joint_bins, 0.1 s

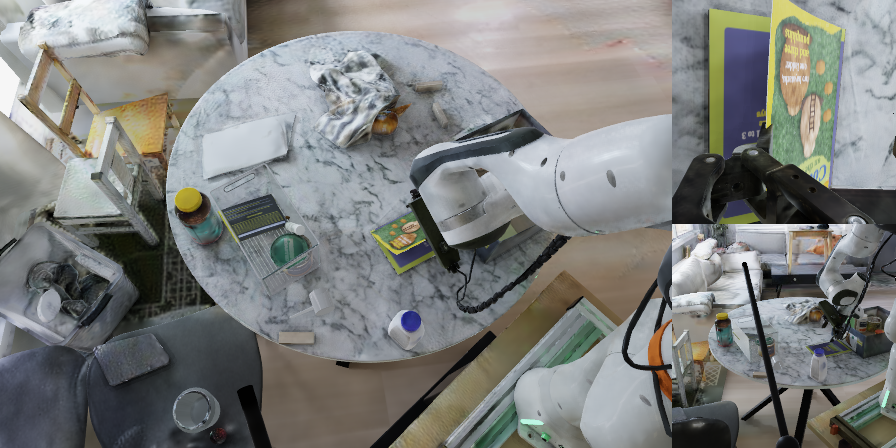R joints 10 2 -10 -152 99 173 0, 446 -58 86, 43 11 -90, 90 -15 42, 83. Camera 220 382 971, 35 -29 -89, -64 -76 0

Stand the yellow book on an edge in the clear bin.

128 128 128 128 128 128 128 125
